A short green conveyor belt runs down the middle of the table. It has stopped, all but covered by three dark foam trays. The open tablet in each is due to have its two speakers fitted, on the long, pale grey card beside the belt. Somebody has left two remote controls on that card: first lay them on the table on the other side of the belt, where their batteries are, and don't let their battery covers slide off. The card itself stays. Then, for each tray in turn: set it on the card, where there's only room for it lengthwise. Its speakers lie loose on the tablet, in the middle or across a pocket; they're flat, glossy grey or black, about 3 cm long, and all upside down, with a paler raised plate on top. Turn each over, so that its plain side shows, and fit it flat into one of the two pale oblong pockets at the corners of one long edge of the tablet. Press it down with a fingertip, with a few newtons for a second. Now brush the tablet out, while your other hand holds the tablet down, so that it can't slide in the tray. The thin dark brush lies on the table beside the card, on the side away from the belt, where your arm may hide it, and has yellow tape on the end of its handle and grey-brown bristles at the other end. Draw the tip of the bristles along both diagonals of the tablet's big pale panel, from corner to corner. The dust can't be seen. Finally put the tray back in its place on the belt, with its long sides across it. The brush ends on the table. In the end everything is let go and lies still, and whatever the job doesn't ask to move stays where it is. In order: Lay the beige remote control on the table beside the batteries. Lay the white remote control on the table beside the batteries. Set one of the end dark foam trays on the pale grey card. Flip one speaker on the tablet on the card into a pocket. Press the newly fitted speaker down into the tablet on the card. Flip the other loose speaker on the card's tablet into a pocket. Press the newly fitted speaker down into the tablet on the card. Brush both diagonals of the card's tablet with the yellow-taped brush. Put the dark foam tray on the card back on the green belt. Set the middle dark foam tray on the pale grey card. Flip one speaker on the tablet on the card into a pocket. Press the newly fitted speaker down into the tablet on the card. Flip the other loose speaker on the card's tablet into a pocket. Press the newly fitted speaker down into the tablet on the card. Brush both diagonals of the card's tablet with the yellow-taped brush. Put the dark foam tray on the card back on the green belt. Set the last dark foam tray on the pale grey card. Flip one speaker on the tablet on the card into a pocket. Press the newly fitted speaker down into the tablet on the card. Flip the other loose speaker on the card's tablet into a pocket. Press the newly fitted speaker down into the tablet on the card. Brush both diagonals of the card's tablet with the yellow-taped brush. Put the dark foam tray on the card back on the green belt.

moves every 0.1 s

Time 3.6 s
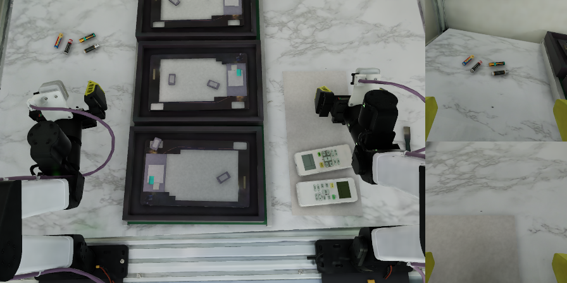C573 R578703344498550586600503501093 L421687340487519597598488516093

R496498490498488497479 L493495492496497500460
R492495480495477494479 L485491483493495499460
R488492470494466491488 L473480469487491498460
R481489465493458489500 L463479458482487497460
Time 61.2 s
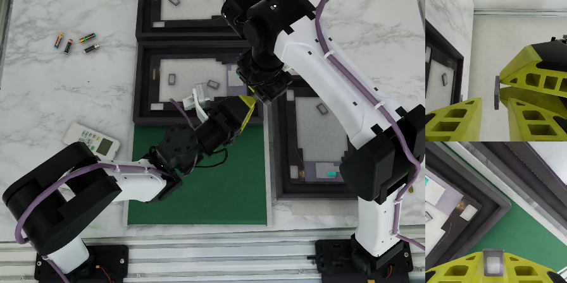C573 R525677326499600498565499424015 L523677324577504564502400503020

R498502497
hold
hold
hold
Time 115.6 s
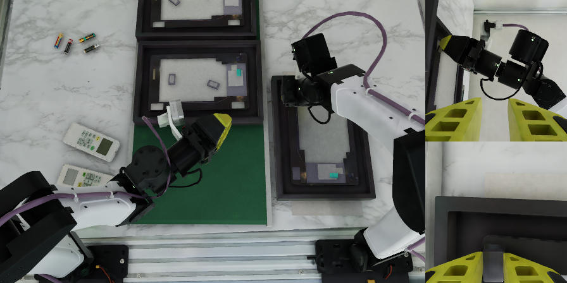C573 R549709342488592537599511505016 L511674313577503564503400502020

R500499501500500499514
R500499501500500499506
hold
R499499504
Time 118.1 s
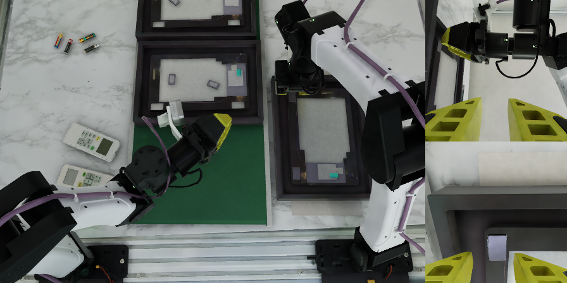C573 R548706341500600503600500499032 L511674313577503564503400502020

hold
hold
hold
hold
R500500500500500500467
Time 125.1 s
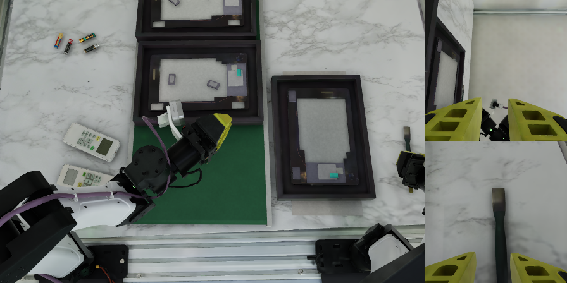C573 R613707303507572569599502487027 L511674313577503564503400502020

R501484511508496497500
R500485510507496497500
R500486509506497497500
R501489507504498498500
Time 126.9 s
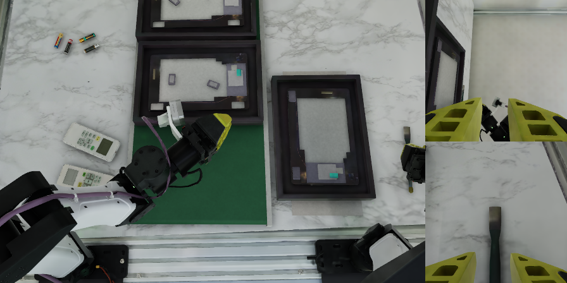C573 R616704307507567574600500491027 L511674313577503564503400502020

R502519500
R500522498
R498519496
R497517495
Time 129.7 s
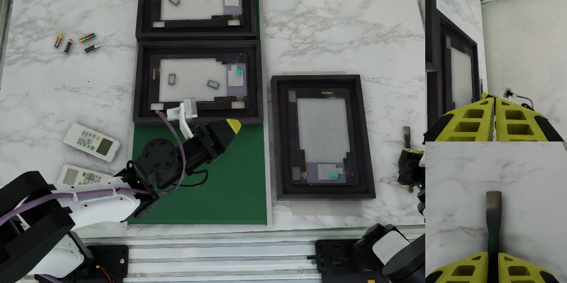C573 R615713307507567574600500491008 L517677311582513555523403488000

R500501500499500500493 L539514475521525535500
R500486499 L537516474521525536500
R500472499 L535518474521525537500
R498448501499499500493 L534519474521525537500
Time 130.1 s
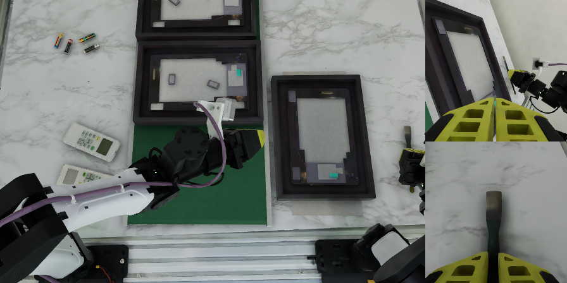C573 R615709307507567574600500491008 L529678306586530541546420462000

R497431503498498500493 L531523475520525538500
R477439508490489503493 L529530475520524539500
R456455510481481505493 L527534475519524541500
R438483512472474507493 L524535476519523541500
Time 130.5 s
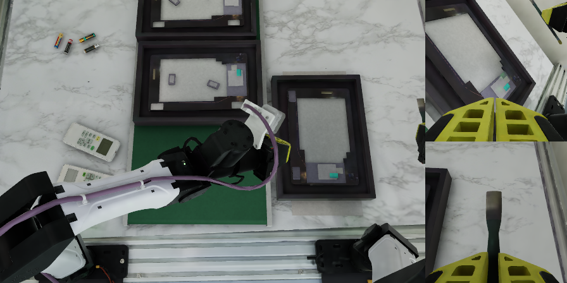C573 R613687314502566575600495502008 L540681301583547531555443439000

R436499510468473505493 L522531479520522541500
R439507508466473503493 L519531481521521540500
R443505508467473500493 L517531481521521541500
R447500510470473499493 L510538484518518537500
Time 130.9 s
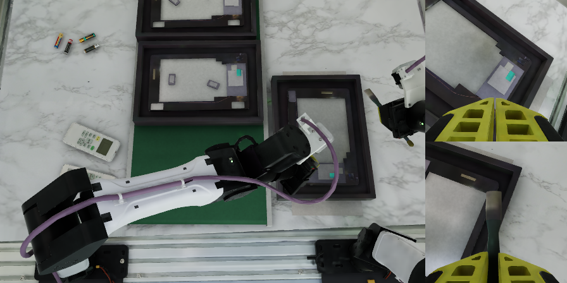C573 R589686323475586545592506539008 L553686294569568525551480416000

R448498511471472498493 L504543486515515533500
R448498509470471498493 L493544492510509525500
R447497508470470497493 L490539496506505517500
R457506500473474497493 L490523499504502510500
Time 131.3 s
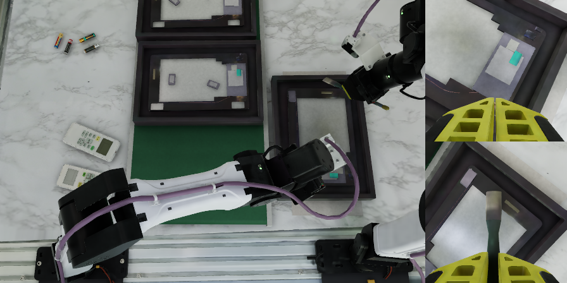C573 R571685334466593515575517564008 L555696292556578526545497411000

R466515492476479498493 L493513499502501506500
R484521482481488497493 L494511498501501505500
R495521481486493497493 L494511497501501505500
R500511483491496497493 L494511497501501505500
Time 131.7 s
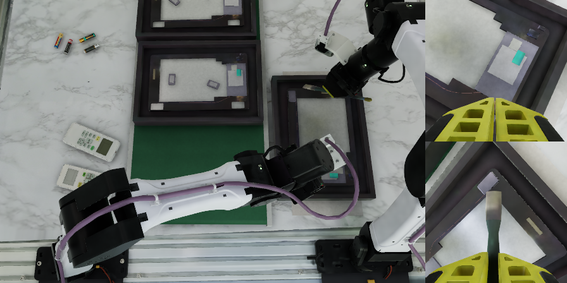C573 R565691335465594499566525571008 L554697292556578527545499411000

R501507485493498498493 L494511497500501505500
R500506485493498498493 L494510497500501505500
R500506485493499498493 L495510497499501504500
R500505486493499498493 L495508497499501504500
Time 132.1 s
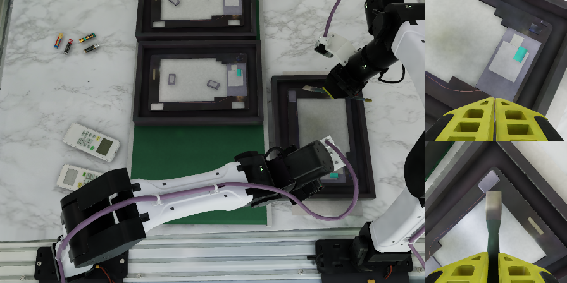C573 R565691334465594499565525571008 L554698292555579527544501410000

R500505486493499498493 L496505498
R500504487494499498493 L498503498
R500504489494499498493
R500503492496499499493
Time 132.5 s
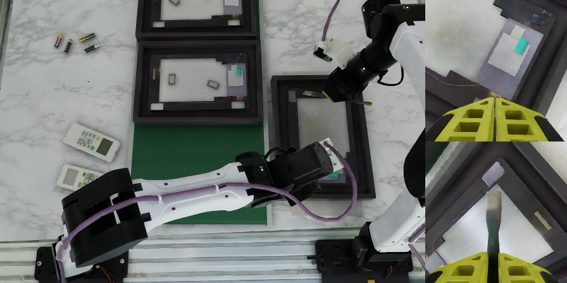C573 R565692332467594494565527571008 L553700292552581526544501410000

R500501496
L501498501
L501498501
L501498501
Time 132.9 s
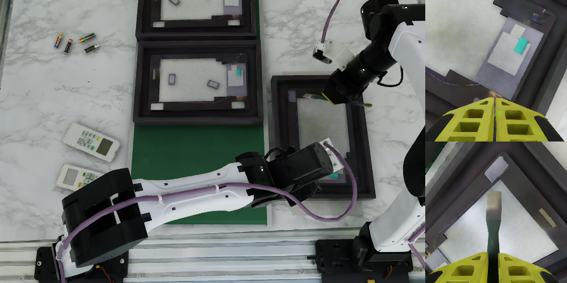C573 R565692331467594492565528571008 L553700292552581526544501410000

L501498501
L501498500
L501498500
L501498501
L501498501
L501498500
L501498500
L501498500
L501498500
L501498500
L501498500
L501498500
R500506501 L502504500
R500511501 L503510500
R500511501 L503510500
R500513503 L504513500
R500513505 L504514500
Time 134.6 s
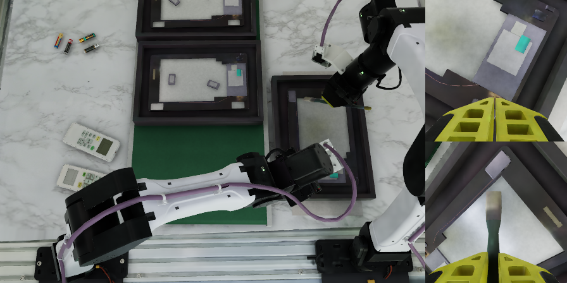C573 R565694330467594491565529570008 L553702292552582526544501410000

R500514505 L504514500
R500512505 L503513500
R500511506 L502514499
R500511506 L502514499
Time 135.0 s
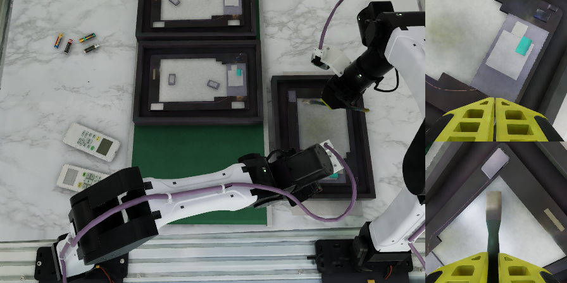C573 R565697330468594491565529570008 L554704292552581526544501410000

R500512505 L502516498
R500511505 L501515498
R500508505 L500512498
R500506505 L500508498
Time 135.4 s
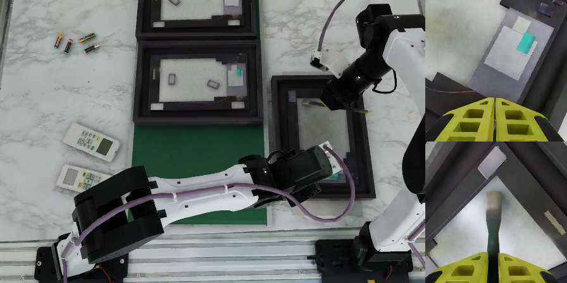C573 R565699330468594491565529570008 L554706292552581526544501410000

R500505504 L501506498
R500505504 L500506498
R500504504 L500506498
R500503503 L500505498
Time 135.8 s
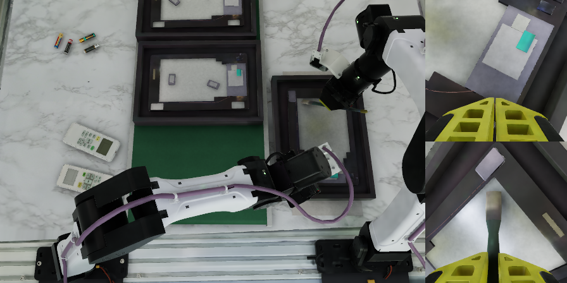C573 R565700330468594492565528571008 L554707292552581526543501410000

R500502502 L501502499
L500501500
hold
hold
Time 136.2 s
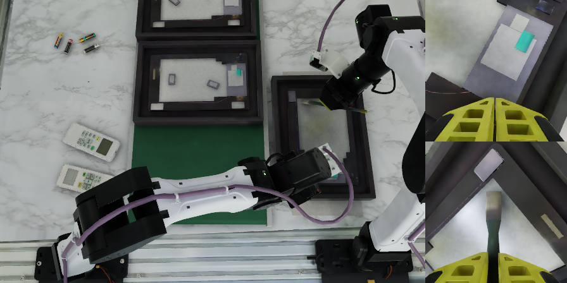C573 R565700331468594492565528571008 L554708292553581526543501410000

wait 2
L499502500
L500503500
L500505500
L500506500
L500507500
L499507500
L499508500
L499508500
L499508500
L499508500
L499508500
L499508500
L499507500
L499507500
L499507500
L499507500
L499507500
L499507500
L499507500
R504501493 L499507500
R509501486 L499507500
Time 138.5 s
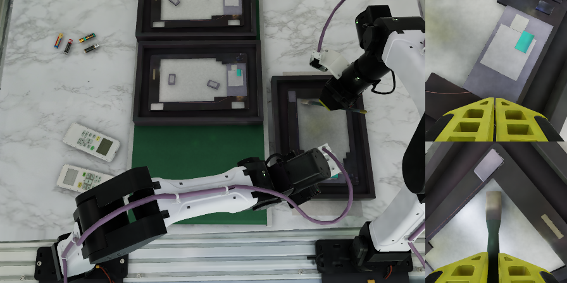C573 R565700331467594493565528571008 L554708292553580527543501410000

R513501478 L499507500
R516500470 L499508500
R519498463496499497493 L499508500
R521496458495499496492 L499508500
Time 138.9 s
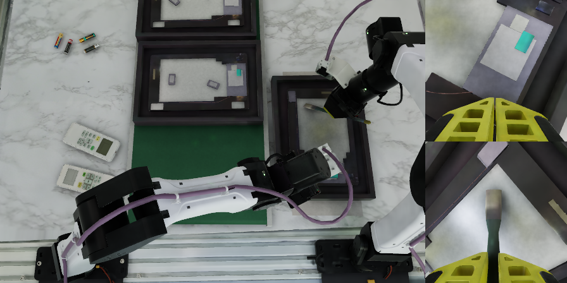C573 R568702326463593496565528571008 L554708292553580527543501410000

R521494459495498496492 L499508500
R521495458496498496492 L499508500
R520495459496498496493 L499508500
R519495459496498496493 L499509500
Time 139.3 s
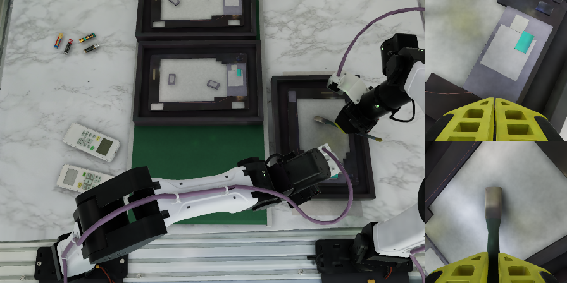C573 R573702317464593496565528570008 L554708292553580527543501410000

R519494460497498497493 L499509500
R518494459496498497493 L499509500
R518495458496498497493 L499509500
R516495459496497497493 L499510500
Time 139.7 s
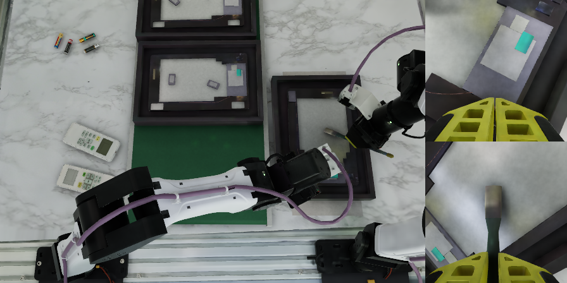C573 R578703309465594497566527570008 L554708292553580527543501410000

R516495458496497498493 L499510500
R515496458496497498493 L498510500
R515497457495497498493 L499510500
R513496457495496498493 L498511500
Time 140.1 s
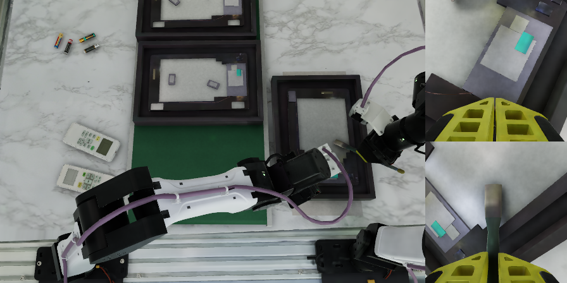C573 R583703302466594499567525570008 L555708292554580527543501410000

R509496464494496498493 L498511500
R507496466494496499493 L498511500
R506497467494497499493 L498511500
R506497466494497499493 L498511500
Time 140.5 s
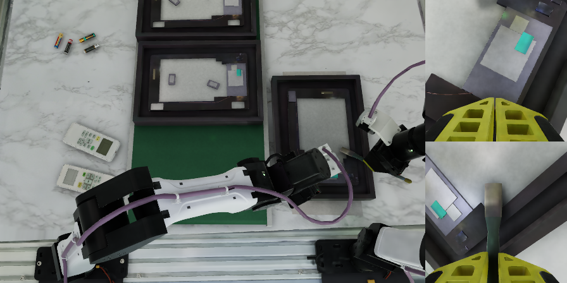C573 R586704297466594499566525571008 L555708292554580527543501410000

R505496467493497499493 L498511500
R504496469493497499493 L498511500
R503497470493497499493 L498510500
R502498470493498499493 L498510500
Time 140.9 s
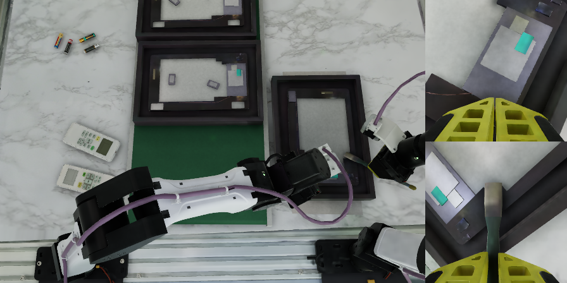C573 R588704294466594500566524571008 L555708292554580527543501410000

R502499470492498499493 L498510500
R501499470492498499493 L498510500
R500498472492497498493 L498510500
R500498473491497498493 L498510500
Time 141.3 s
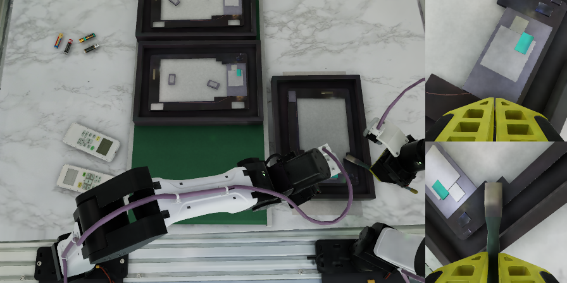C573 R589704293465594501566523572008 L555708292554580527543501410000

R499498475491497498493 L498510500
R499498475491498498493 L498510500
R500500500500500500493 L498510500
L498510500
L498510500
L498511500
L498511500
L498512500
L498512500
L498512500
L498512500
L498513500
L498513500
L498513500
R502500497 L498513499
R504501494 L498513500
R504501493 L498513500
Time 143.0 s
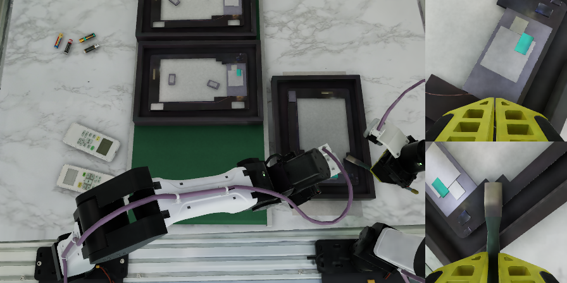C573 R589704292465594502565523572008 L555708292554580527543501410000

R505501491 L498513500
R506501489 L497514500
R506501490 L497514499
R505500491498500498493 L497514500
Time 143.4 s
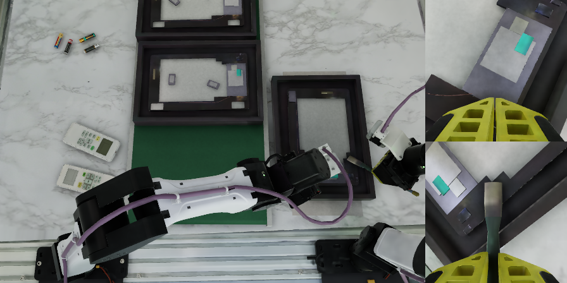C573 R590704292463593504565523572008 L555708292554580527543501410000

R504500491497500497493 L497514500
R504500491497500497493 L497513500
R504500491497500497493 L497513499
R504500491497500497493 L497513499
R504500492497500497493 L497513500
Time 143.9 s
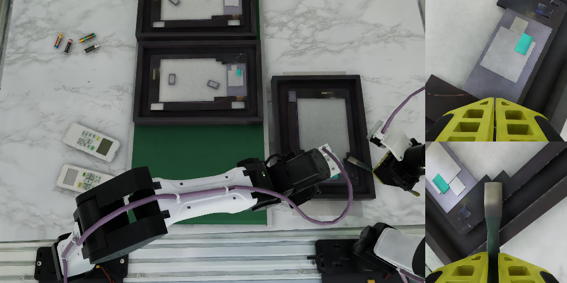C573 R590704292463593504565523573008 L555708292554580527543501410000

R503500492497500498493 L497513500
R503501493497500498493 L497513499
R503501493497500498493 L497513500
R502501494497500498493 L497513500
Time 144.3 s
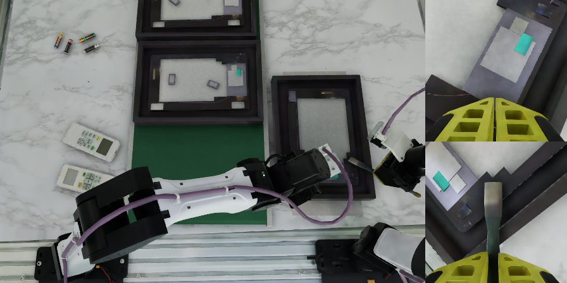C573 R590704291464593504565522572008 L555708292554579527543501410000

R502501495497500498493 L497513499
R501501495497500499493 L497513499
R501501496 L497513500
R500488498497501499493 L497504500
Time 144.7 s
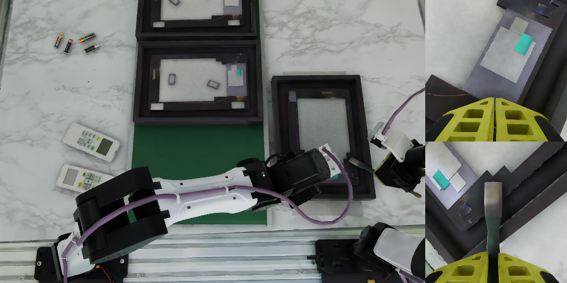C573 R591704291464593503565522572008 L555708292554579527543501410000

R499476499497503499493 L497495500
R494469512495514500493 L497480504
R484466532497526503493 L497465509499499502500
R475471549499537505493 L498465535499497502500
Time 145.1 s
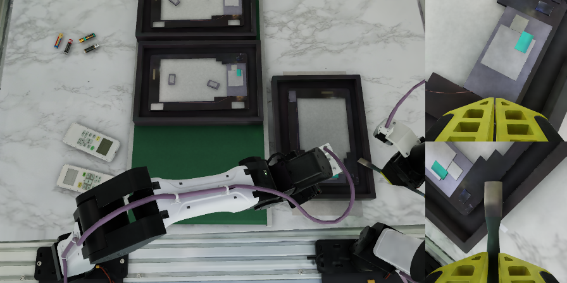C573 R593699291473596497575523562008 L555706292552581526543501410000

R469477555498543507493 L500467559500496500500
R468482557498547509493 L498476580500495499500
R468485562498549510493 L494492586499495502500
R469485566500550509493 L493502580498497504500
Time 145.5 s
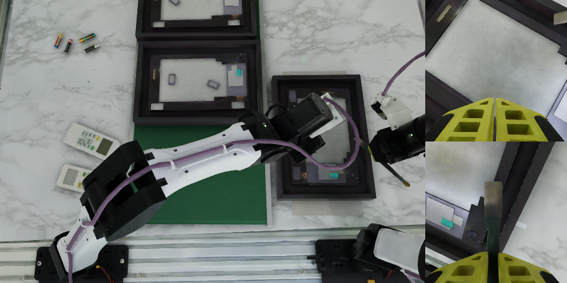C573 R588695299476597498592524532008 L556698314553578532551501414000

R469484570502550509493 L496500574498499504500
R469487569502548508493 L497499564498500503500
R469490568502546509493 L496500557
R473498556504535509493 L493509534498502502500
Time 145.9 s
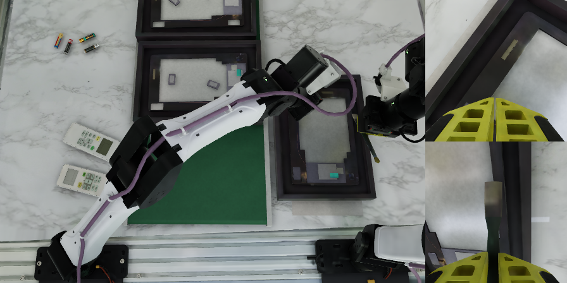C573 R582694313479598503596521484008 L556701340550579535555502417000

R477504544507524510493 L493516515497502503500
R481501534508514510493 L494512501497503502500
R481499529509507510493 L497504499498503501500
R480499525508503510493 L498500499
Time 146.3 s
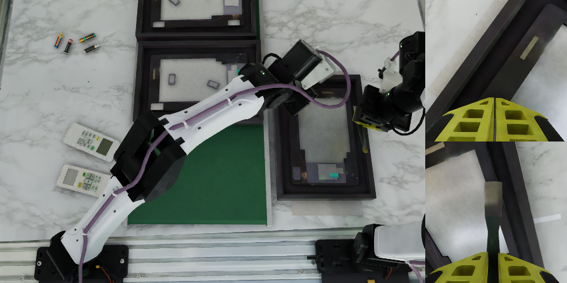C573 R582695317481598507593520469008 L555704343549580534555502417000

R479498523507501510493 L498499499
R479498522507500510493 L497500500
R479498521507500510493 L497500500
R481497520507500510493 L498500499
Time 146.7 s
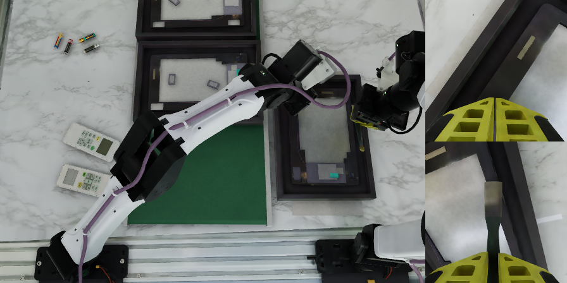C573 R580696319481598508592521468008 L555705342550580533554501416000

R483495517507500510493 L498500499
R486494512505499509493 L498499500
R488495508504499507493 L498499501
R492495505502499505493 L499498502
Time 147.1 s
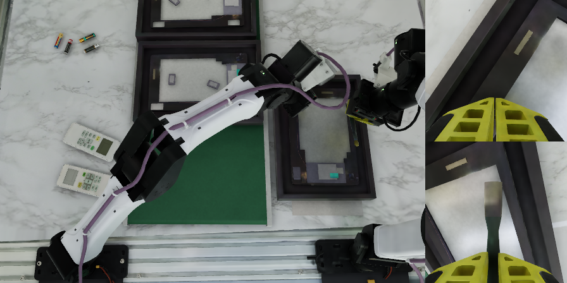C573 R578696322475596511591527469008 L555705341549581531553501415000

R495496503501499503493 L500497502
R498497502 L500497503
R500498501 L500497503
L500497503
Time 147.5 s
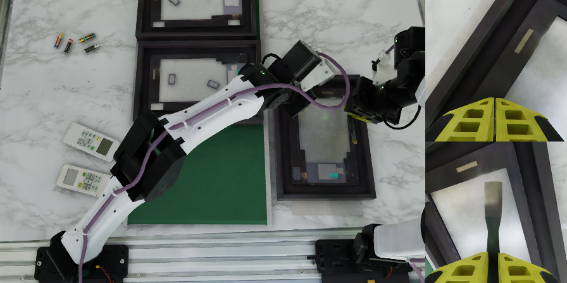C573 R576695323472595513590530469008 L555705341549581531553501415000

L501497503
L501497502
L501497501
hold
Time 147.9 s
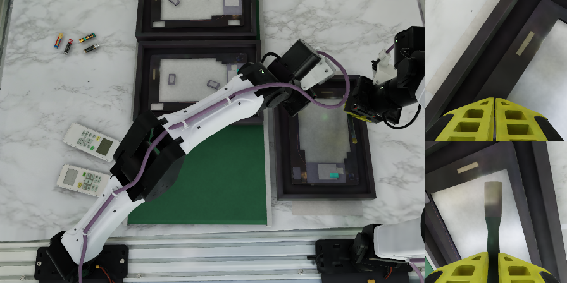C573 R576695323472595513590530469008 L555705342549581531553501415000

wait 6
R501506498 L501502501
R501510498 L501505502
R501514498 L502506502
R501515497 L502507503
R501516497 L502508503
R501516498 L502509504
